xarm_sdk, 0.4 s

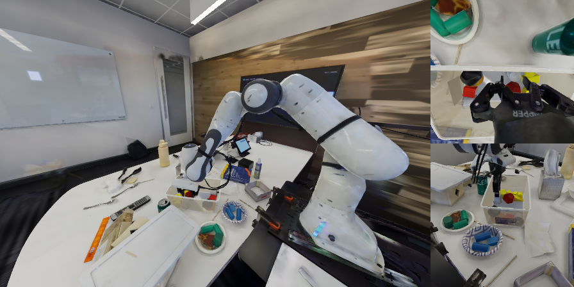R 597 202 71, 5 5 -100, 81 58 7, 58. Camera 81 547 649, 63 -70 -34, -74 -68 3
arm.set_servo_cartesian([597.2, 202.3, 70.6, 176.3, -0.6, 125.5])
arm.set_gripper_position(559)

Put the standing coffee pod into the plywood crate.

arm.set_servo_cartesian([598.3, 203.4, 50.4, 175.6, -0.4, 125.4])
arm.set_gripper_position(560)
